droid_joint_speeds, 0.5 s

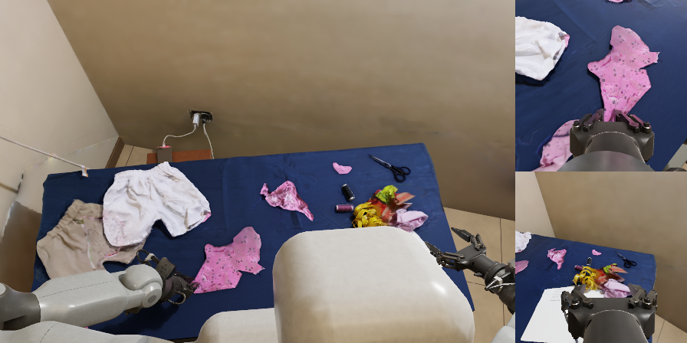R joints 83 -75 -86 116 4 -30 -79, 294 -444 187, 75 33 -58, 37 -93 -4, 89. L joints 145 16 -57 -120 -74 18 -12, 259 238 14, 23 -32 -92, -66 -75 9, 23. Camera -8 54 1264, 44 -2 -90, -7 -100 -1

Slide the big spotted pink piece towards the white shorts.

[0.00, 0.00, 0.00, 0.00, 0.00, 0.00, 0.00, 0.00, 0.00, 0.00, 0.00, -0.01, 0.00, 0.00, -0.02, 1.00]
